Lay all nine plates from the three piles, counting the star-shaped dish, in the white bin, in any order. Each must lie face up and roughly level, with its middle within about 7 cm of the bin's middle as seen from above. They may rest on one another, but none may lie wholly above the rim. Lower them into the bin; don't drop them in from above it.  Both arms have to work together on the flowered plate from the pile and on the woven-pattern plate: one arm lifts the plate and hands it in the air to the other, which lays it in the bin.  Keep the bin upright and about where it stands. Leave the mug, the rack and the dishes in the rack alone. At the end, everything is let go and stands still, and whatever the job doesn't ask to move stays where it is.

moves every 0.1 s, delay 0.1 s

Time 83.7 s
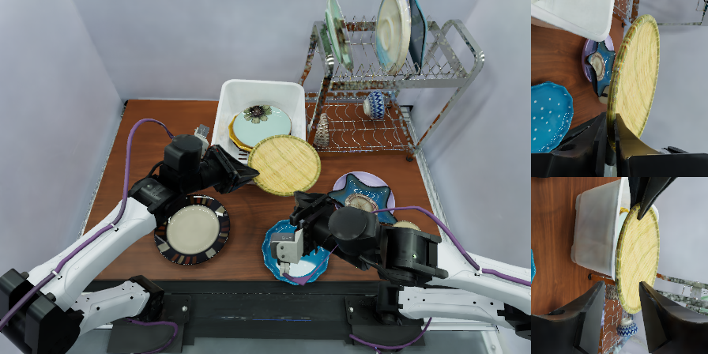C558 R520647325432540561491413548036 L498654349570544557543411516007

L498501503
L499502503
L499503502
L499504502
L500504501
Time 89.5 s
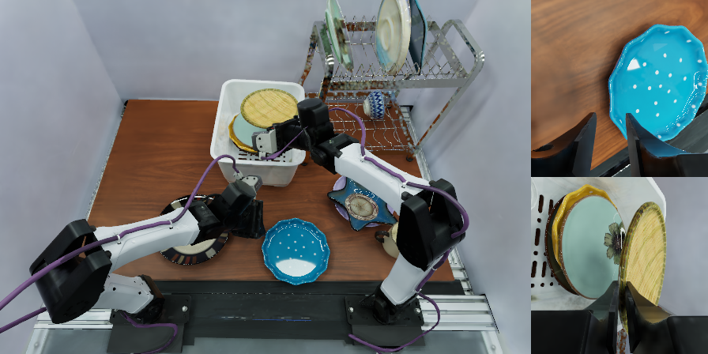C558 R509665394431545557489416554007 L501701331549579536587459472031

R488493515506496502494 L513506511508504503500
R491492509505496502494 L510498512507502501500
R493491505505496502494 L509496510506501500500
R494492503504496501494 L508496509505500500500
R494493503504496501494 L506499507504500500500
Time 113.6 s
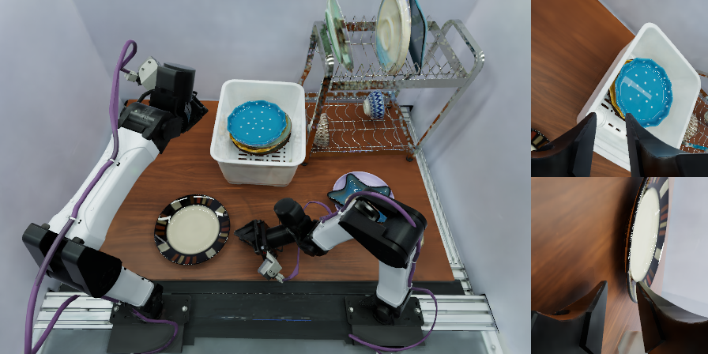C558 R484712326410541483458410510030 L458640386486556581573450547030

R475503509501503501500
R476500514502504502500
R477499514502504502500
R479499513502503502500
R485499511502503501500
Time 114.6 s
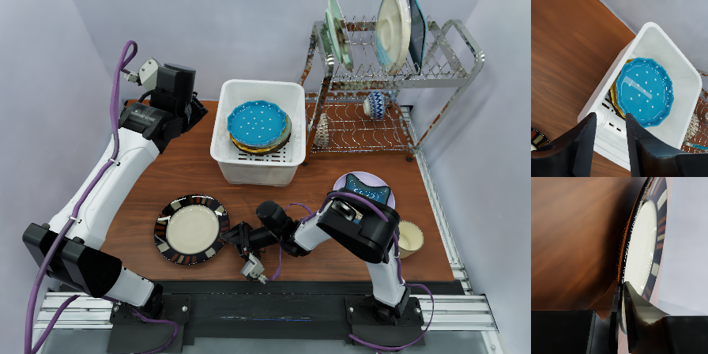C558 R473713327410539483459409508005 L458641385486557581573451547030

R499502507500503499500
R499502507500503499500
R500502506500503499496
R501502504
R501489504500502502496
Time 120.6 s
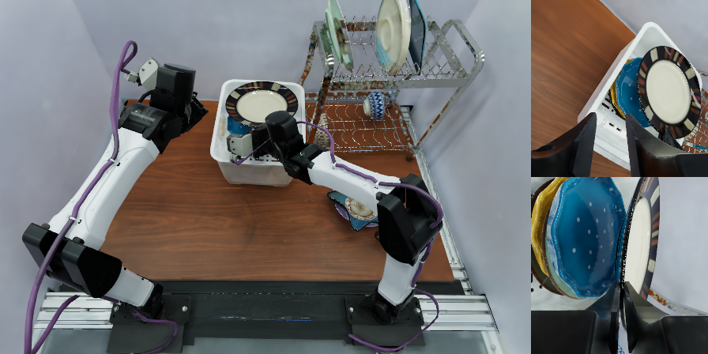C558 R503666397451543576494411546005 L458641385486557581573451547030

R507526510488507497496
R507532508490506496496
R508537505492506495496
R509535503493506495496
R509531503494506495496
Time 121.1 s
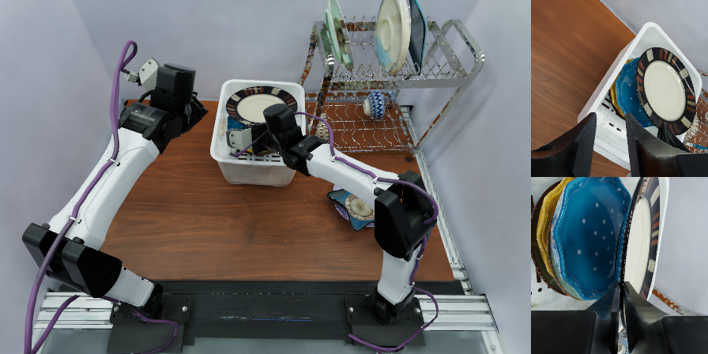C558 R502668398452548573495415553005 L458641385486557581573451547030

R509528503495506496526
R509527504496506496526
R509528503495506495523
R511534501493506494500
R512536500492506493500
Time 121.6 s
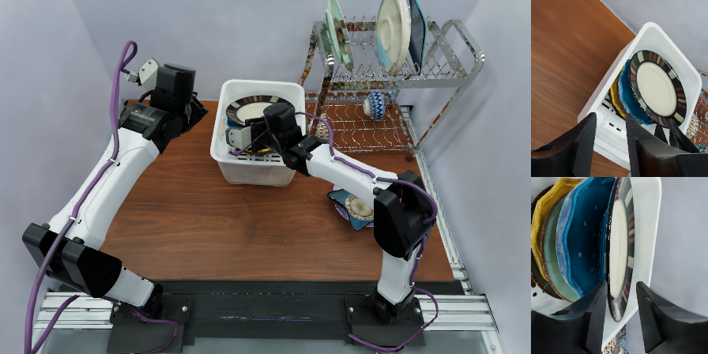C558 R502667399451545574497414551030 L458641385486557581573451547030

R510535499492505494500
R509532498492504494500
R503527495492500497500
R497520493494496499500
R496512494496496500500
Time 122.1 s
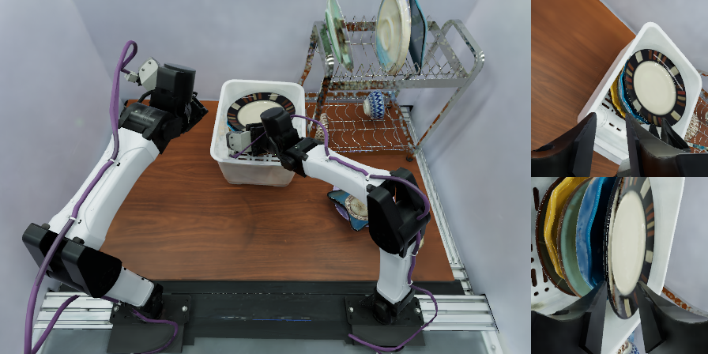C558 R503674399456551573495417555031 L458641385486557581573451547030

R496508495497496501500
R496508495497496501500
R497508495497496501500
R497508495497496501500
R497508495497497500500
R498507496498497500500
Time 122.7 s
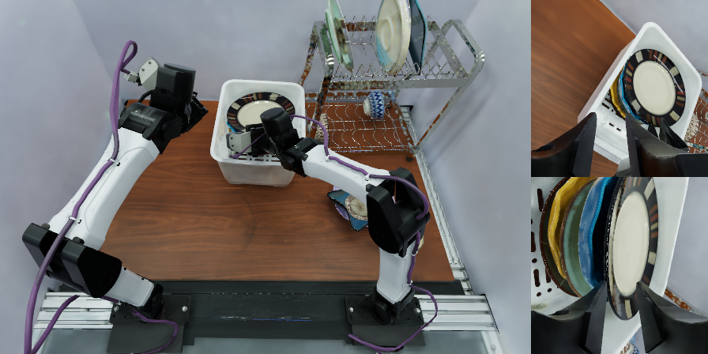C558 R503675399455552572495417556031 L458641385486557581573451547030

R498507496
R499507496
R499504497
R499501498
hold
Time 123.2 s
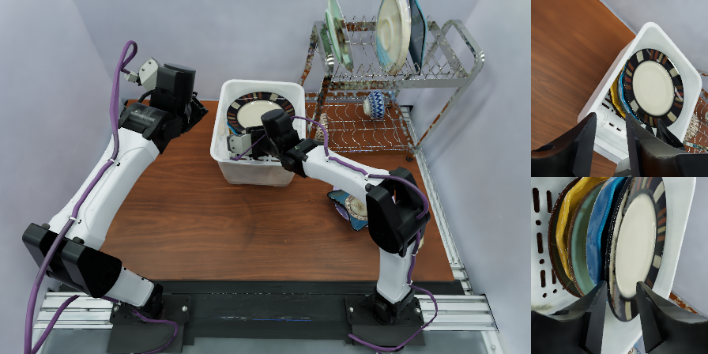C558 R503677398453553571494418558031 L458641385486557581573451547030

hold
R503495491499501500500
R506491482498502499500
R514485471496505499500
R523476463495508500500
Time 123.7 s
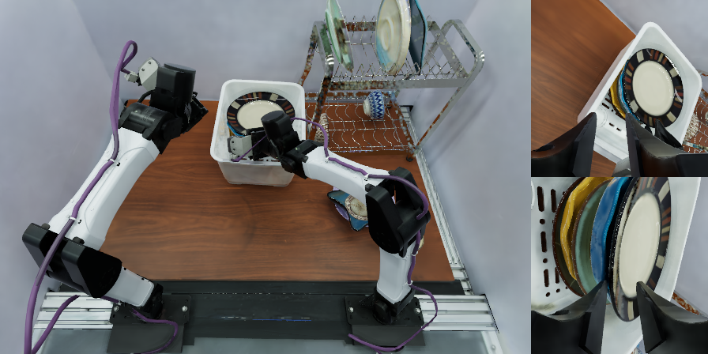C558 R503678397454554570493419558031 L458641385486557581573451547030

R537461454493516503500
R550453449491522506500
R564458446488529507500
R572469442485534508500
R574495439482536506500
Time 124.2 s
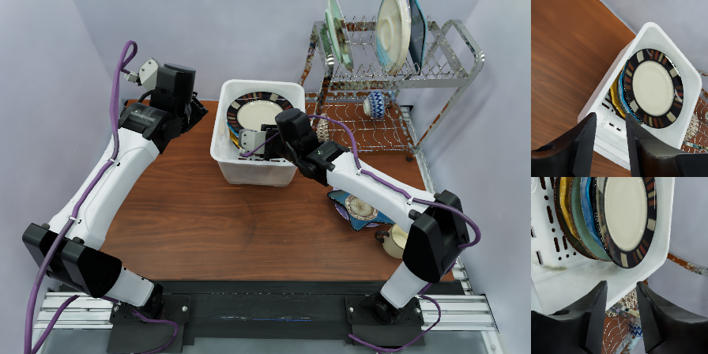C558 R513662385460553575508421561031 L458641385486557581573451547030

R574517436479536504500
R571542436478536501500
R570554438477535499500
R567561441478535497505
R565562444479536496505
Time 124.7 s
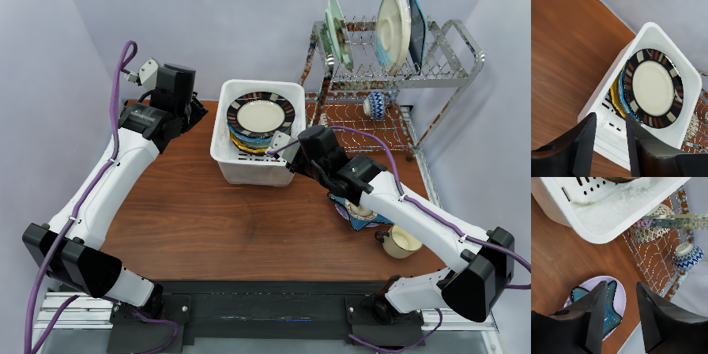C558 R536662366482563576540435564031 L458641385486557581573451547030

R562562449480537495505
R560561453481537493500
R552556463482535492500
R547552471483532490500
R537544480485526489500
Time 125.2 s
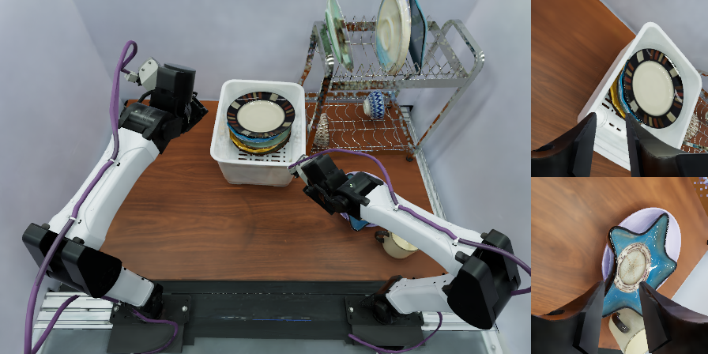C558 R555687349511580559565450557036 L458641385486557581573451547030

R532537483487519489500
R526521486492512490500
R521510488495508491500
R517503489496505492500
R515501490497504492500
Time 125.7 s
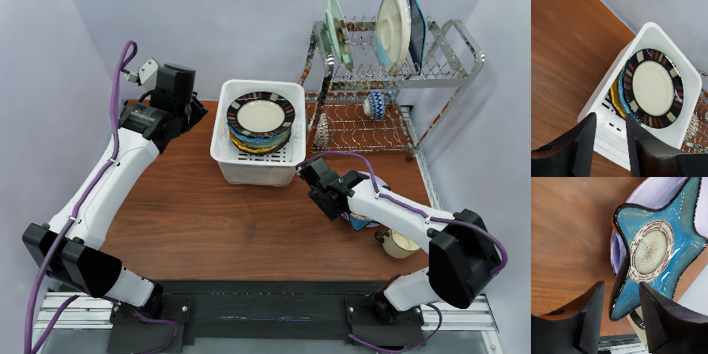C558 R560697347523585547573453550036 L458641385486557581573451547030

R515501490497503492500
R515501490496503492500
R514502490496502492500
R512502490496502494500
R508501493497501496500
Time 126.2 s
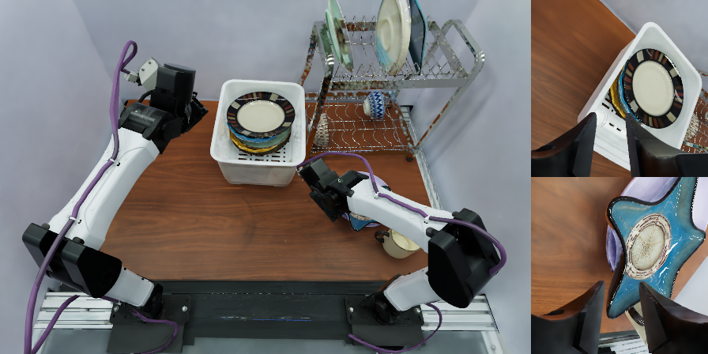C558 R562697346526585547572451549036 L458641385486557581573451547030

R505500495498500498500
R502500497
hold
hold
R499499501
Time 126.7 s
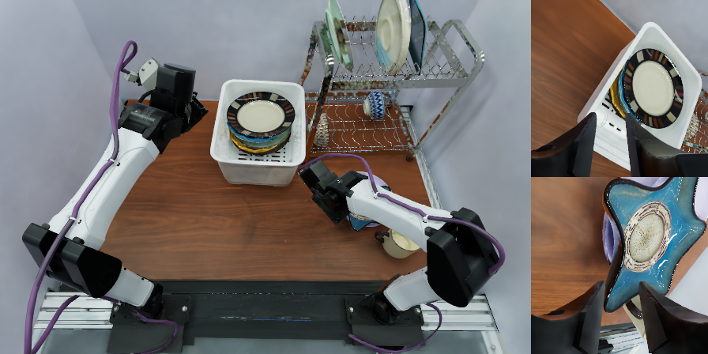C558 R564698344530585543571449549036 L458641385486557581573451547030

R498499502
R498499501
R498499501
R499499501
R498499501
R498499501
R498499501
R499499501
R499499501
R499499501
R499499501
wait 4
R500506507500504500500
R501512513501509501500
R503518517501510501500
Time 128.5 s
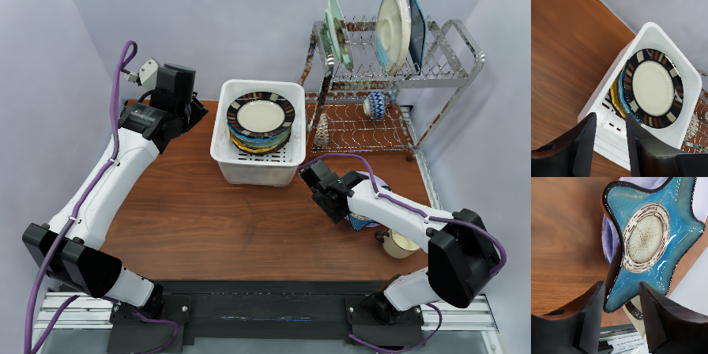C558 R564698344530585544571449548036 L458641385486557581573451547030

R503521520501510501500
R503519517501507501500
R504517515502505501500
R505516510501503501500
R507518505500502500500
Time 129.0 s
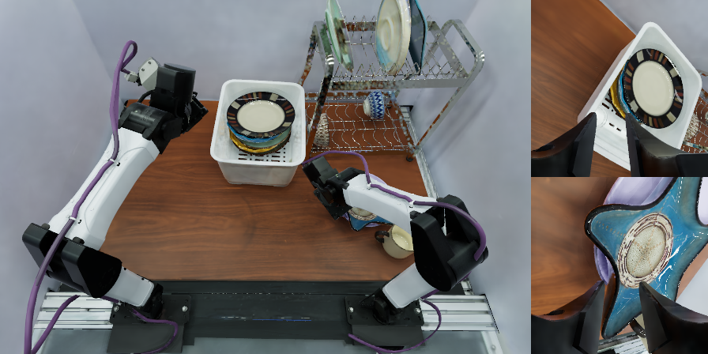C558 R567704349533585542576450542036 L458641385486557581573451547030

R505516501
R502512500
R499508501498500499464
R499507501498500499464
R500506500498500498476
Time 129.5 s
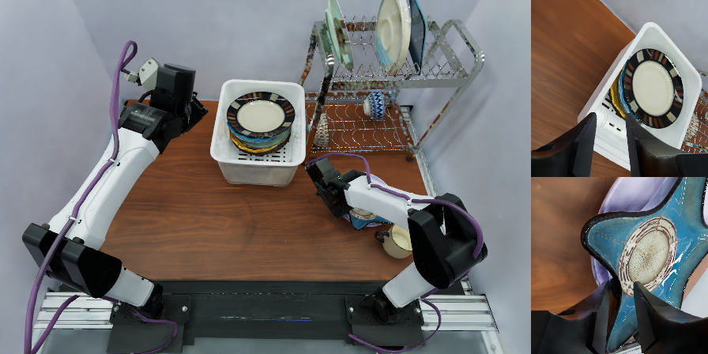C558 R568707350533585541577451541016 L458641385486557581573451547030

R502502502499500497494
R502500502500500497495
R503499502501501497495
R502497502
R503496503
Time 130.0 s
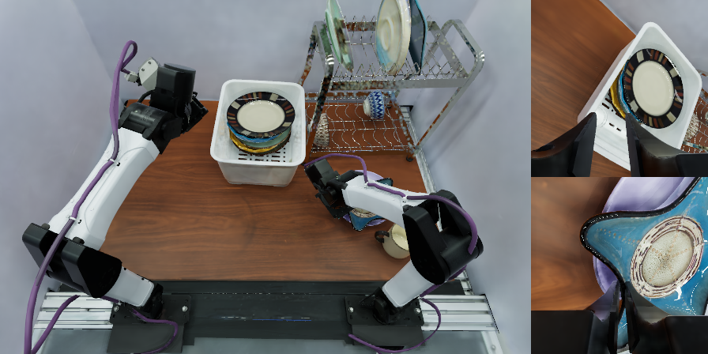C558 R568709349533586539577452542006 L458641385486557581573451547030

R505489500501501497495
R507481498499501496495
R504472499500501496495
R502464502502500497495
R500464504504500499495
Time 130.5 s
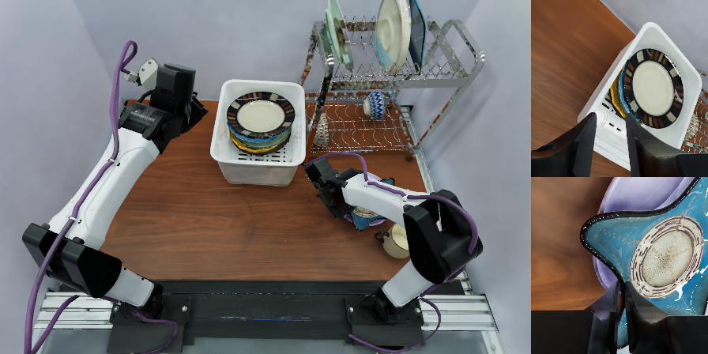C558 R569707348535586537576451543006 L458641385486557581573451547030

R500466505506500499495
R500471505506500500495
R500476505506501500495
R500480505505501499495
R500481505505501499495
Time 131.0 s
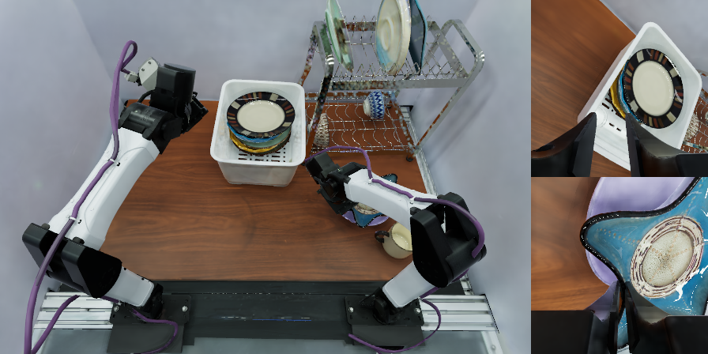C558 R569703349535586537576451543006 L458641385486557581573451547030

R500482506506500500495
R500483506506500500495
R500485505506500500495
R500487504505500500495
R499493503
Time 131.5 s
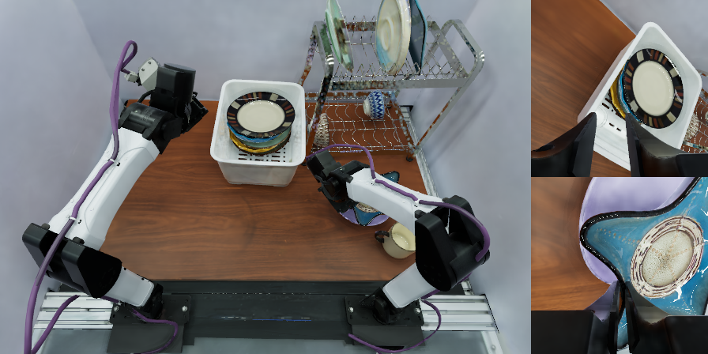C558 R569699349535585539576449541006 L458641385486557581573451547030

R500498501
hold
R500503500
R500503500
R500503500
R500502500
R500502500
R500502500
R500502500
R500502500
R500502500
R500502500
R500502500
R500502500
R500502500
R500502500
R502494498497498499495 L510504496498500497500
R505487496496497499495 L519509492497500494500
R508479496495495499495 L538517484495502491500
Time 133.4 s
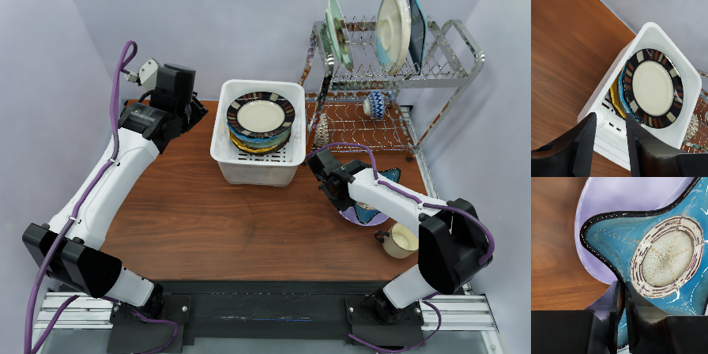C558 R569697350536584541575448541006 L458641385487557581573450547030

R510471497495494500495 L554525477493505489500
R512466495495493501495 L565534471492506488500
R512463492494491502495 L567537469491506487500
R515456490493488503495 L567537469491505487500
R518450488492486503495 L567535471491505486500
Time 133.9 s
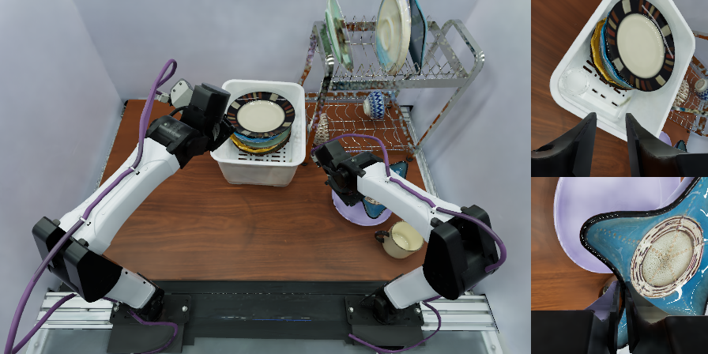C558 R573689350536585539573448545006 L479649375501564577570445545030

R523440488492484503495 L569538472491504486500
R525431487494482503495 L571543474490504486500
R526427486495480503495 L572546473491504487500
R527427484496478503495 L573545473491504486500
R526430482498479503495 L572544473492503486500
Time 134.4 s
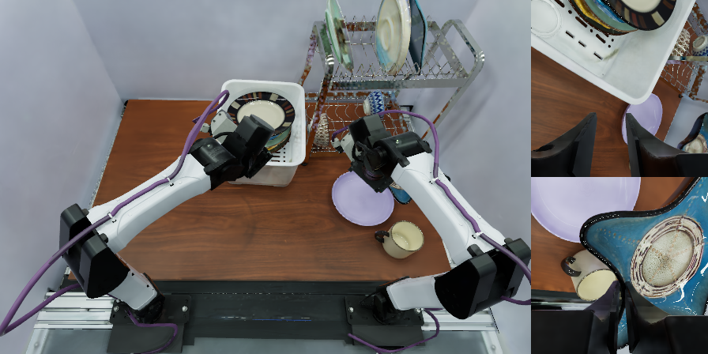C558 R583666349529587541567451556006 L504662363516570570566440545030

R525433482500480503495 L572543473492502485500
R519442485502482503495 L572545474492502485500
R513450488504484503495 L572547474491502485500
R506464492505486503495 L572548476491502484500
R500474496505488504495 L572549477491502484500
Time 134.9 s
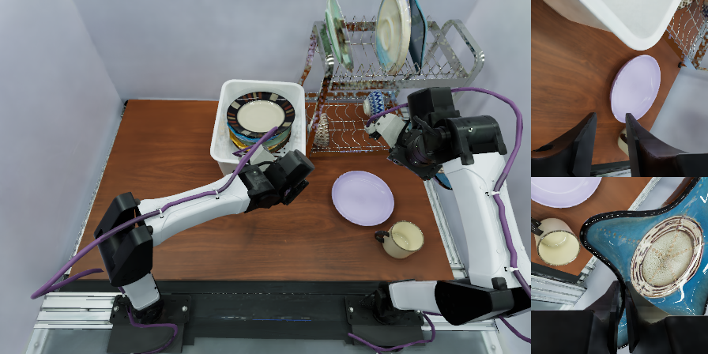C558 R596642344525586546559450563006 L529678352529573562560436547030

R495483499505490504495 L571550478491503484500
R492487503505492505495 L570551479491503484500
R490490505506493505495 L565548483491503485500
R490490506506494505495 L561543487492503486500
R491490507507495505495 L550529494495502488500
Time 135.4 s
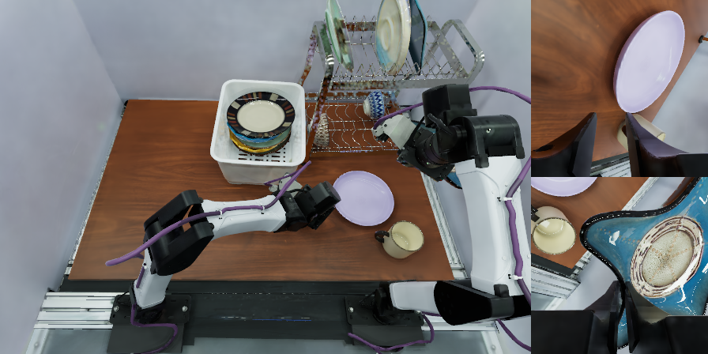C558 R597640342523586545556450567006 L550701343539576552554435553030

R491490508507495505495 L541519498497502490500
R492491507507496505495 L528507499498502492500
R494492507506497504495 L520500499499501493500
R496494506505499503495 L515498498499501495500
R498495506504500501495 L512499498499501496500
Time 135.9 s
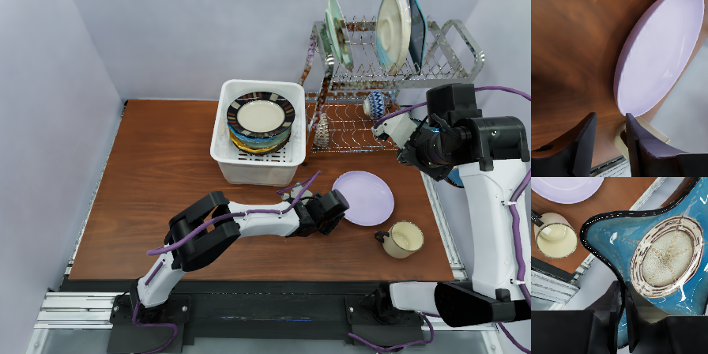C558 R595638342518586548555451567006 L559708343545574549550433555030

R499498506 L511500497499502497500
R500500504 L510500497499502498500
R500501502 L509501497
L506502498
L502503498
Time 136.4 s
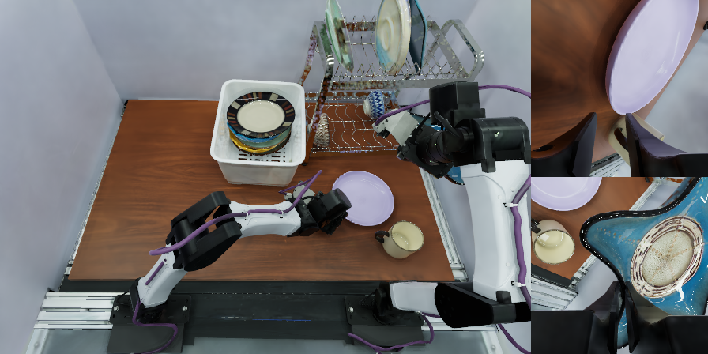C558 R595637344517584551555449566006 L562707343547573549549432555030

R501502499 L500502499
R501502499
R502502499
R502502499
R502502499
R501502499
hold
R501502499
R501502499
R501502499
R501502500
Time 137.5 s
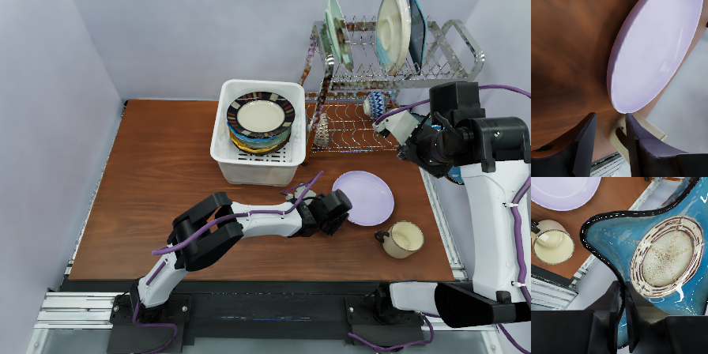C558 R595637344517584552556449565006 L563708342548574548549432555030

hold
hold
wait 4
L503504503
L507508506
L510512508
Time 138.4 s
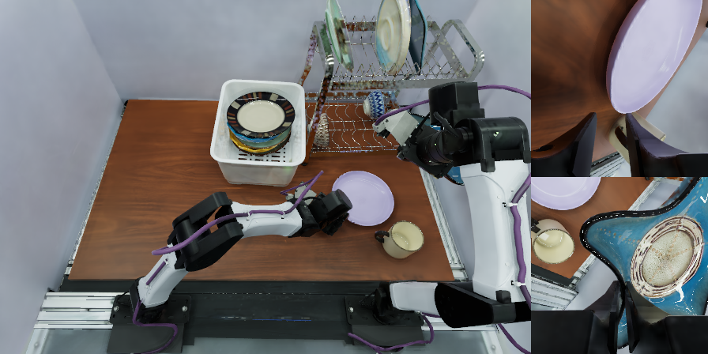C558 R595637344518584551555449565006 L563707342548573548549432555030

L509517510
L506518509
L505515509
L505512508
L505510509
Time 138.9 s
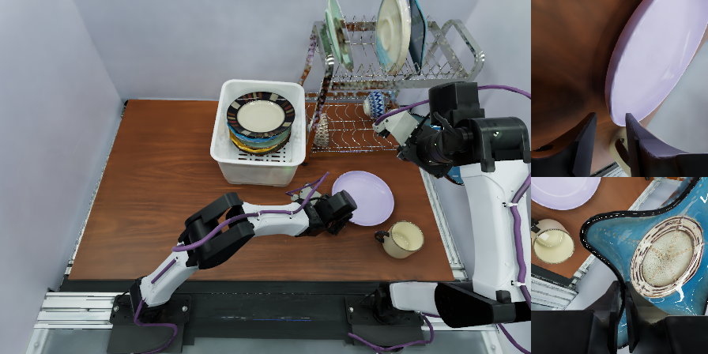C558 R595637344518584551555449565006 L567713344547574548549433555030

L505511510
L504512511
L503509509
L501505507
L501500505
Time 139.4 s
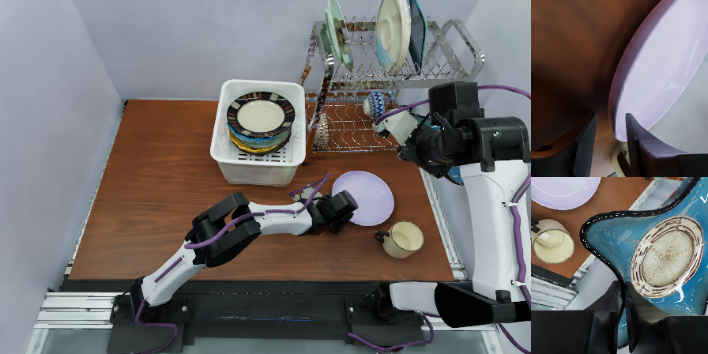C558 R595637344518584551555449566006 L569717346546575548549433556030

L501499504
L501499504
L501499504
L501499504
L501500503
hold
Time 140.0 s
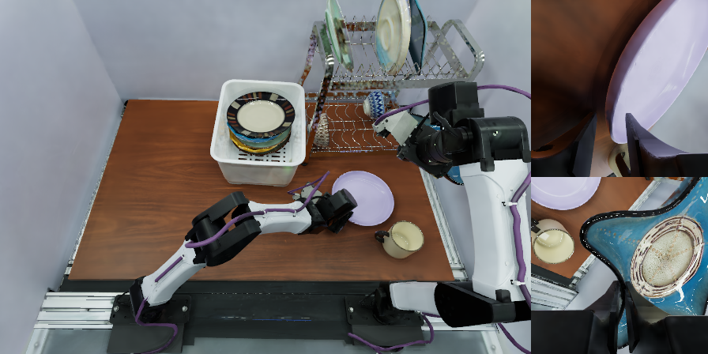C558 R595637344518584551555449566006 L569716347547574548549433555030

hold
L500502499
hold
hold
hold
L500501499500500500470
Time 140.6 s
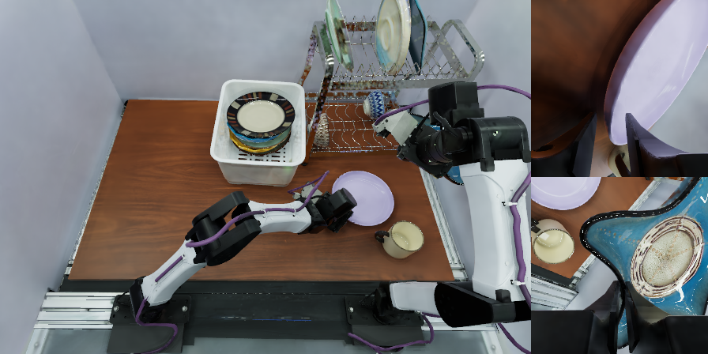C558 R595637344518584551555449566006 L569717348548574548549432555030

L500501499500500500470
L500500499500500500480
L500499500500499500495
L500497500
L500496500
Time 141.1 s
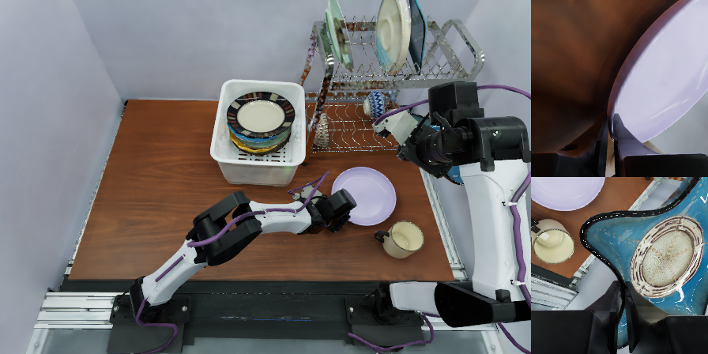C558 R595637344518584551555449566006 L569718347547574547550433555005

L500496501
L500496502
L500496502
L496495500498499502496
L491495498496500505496
L492484500495500505496
L493474502494500505496
L495468505495500503496
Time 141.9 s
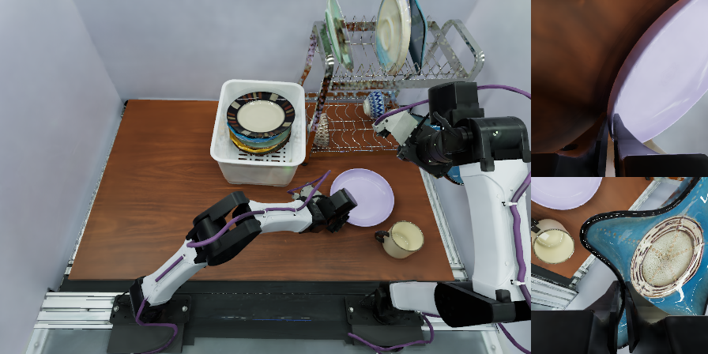C558 R595637344518584551555449566006 L567718347544578545553437557005

L498463507496500501496
L499467505497500500496
L500471502
L500477500
L500481499
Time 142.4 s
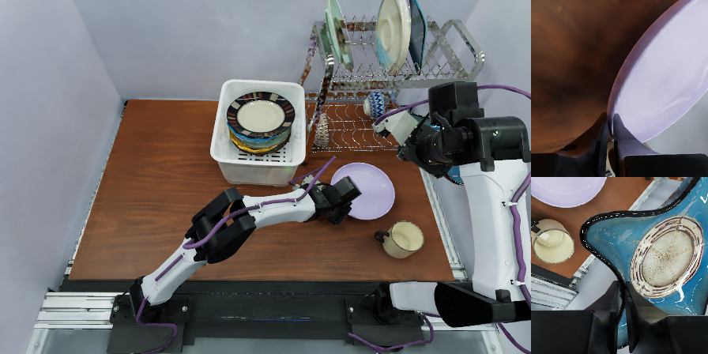C558 R595637344518584551555449566006 L567711349541581543554441559005

L500484499
L501483500500500497496
L503482501500500496496
L503482501500500496496
L503482502500500496496
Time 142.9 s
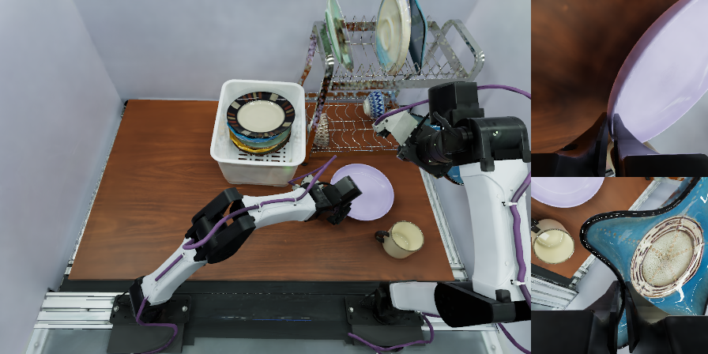C558 R595637344518584551555449566006 L566711349539582542556443560005

L503482502501500496496
L503483502501500497496
L503486502
L502492501
hold
